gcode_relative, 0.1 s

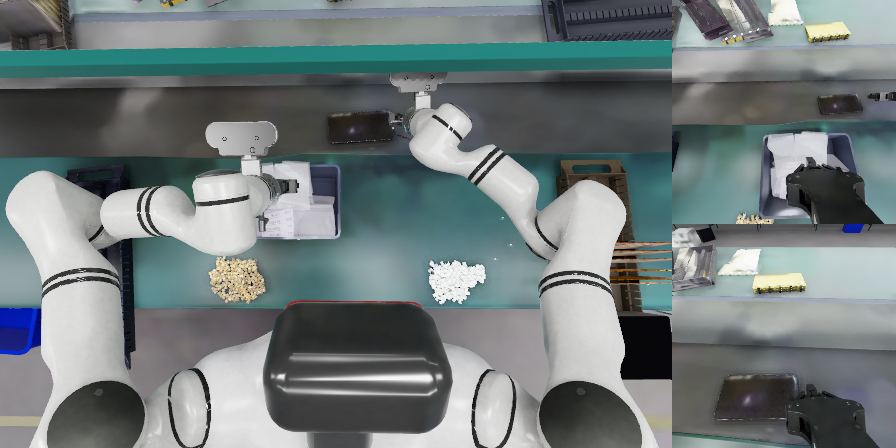R 507 -146 40, 48 3 -88, 6 -100 1, 0. L 319 125 147, 31 0 -95, 0 -100 0, 0. Camera 155 -5 822, 12 2 -99, 0 -100 -2

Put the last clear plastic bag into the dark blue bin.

T2 G91 G1 X0.7 Y-0.1 Z0.3 A0.1 B-0.4 C-1.9 S40.0
